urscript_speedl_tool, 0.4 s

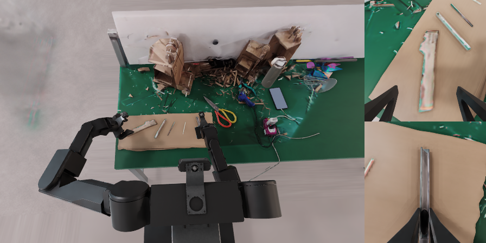R 114 1108 458, -13 88 46, 97 1 26, 11. L -285 1041 449, 57 75 33, 50 -1 -86, 79. Camera 1130, 0 91 42, 100 0 0

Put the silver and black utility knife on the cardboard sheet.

speedl(in_tool([-0.001, -0.003, 0.001, 0.00, 0.00, 0.00]), a=5) # right
rq_move(255) # right
speedl(in_tool([0.000, 0.000, 0.000, 0.00, 0.00, 0.00]), a=5) # left
rq_move(50) # left
